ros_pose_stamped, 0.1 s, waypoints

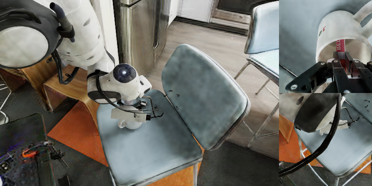R 575 159 85, 20 27 -94, -79 61 1, 17. Camera 345 -358 783, 31 62 -72, 89 -46 -1
pose: {position: {x: 0.5747, y: 0.1592, z: 0.0851}, orientation: {x: -0.436, y: 0.883, z: 0.080, w: 0.153}}
gripper: {position: 0.0171}

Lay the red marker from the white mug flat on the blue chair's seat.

pose: {position: {x: 0.5756, y: 0.1604, z: 0.1139}, orientation: {x: -0.432, y: 0.886, z: 0.077, w: 0.151}}
gripper: {position: 0.0000}
